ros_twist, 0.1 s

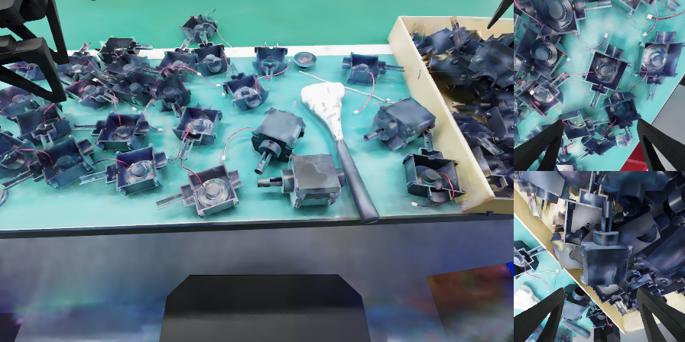R 549 -349 146, 1 0 -100, -58 -82 0, 75. L 470 277 130, 0 -1 -100, -94 -34 0, 76. Base. Camera 219 27 316, 51 -1 -86, 0 -100 0

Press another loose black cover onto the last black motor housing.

right_twist: {linear: {x: 0.000, y: 0.000, z: 0.000}, angular: {x: 0.00, y: 0.00, z: 0.00}}
right_gripper: {position: 0.076}
left_twist: {linear: {x: 0.000, y: 0.000, z: 0.000}, angular: {x: 0.00, y: 0.00, z: 0.00}}
left_gripper: {position: 0.076}
cmd_vel: {linear: {x: 0.000, y: 0.000}, angular: {z: 0.00}}
